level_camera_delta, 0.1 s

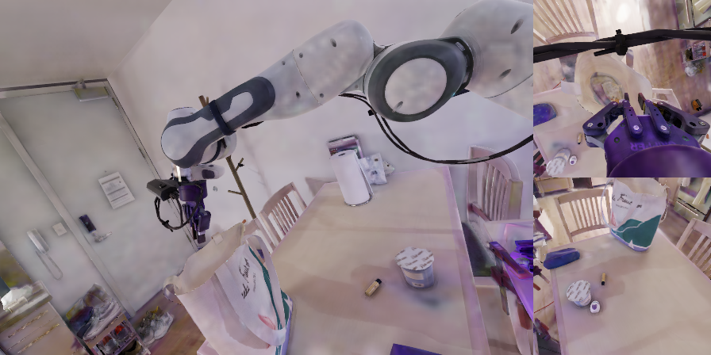R -299 229 573, -32 95 -5, -63 -18 75, 26. Camera 620, -9 24 97, 93 37 0

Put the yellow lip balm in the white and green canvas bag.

R576503476501500491504
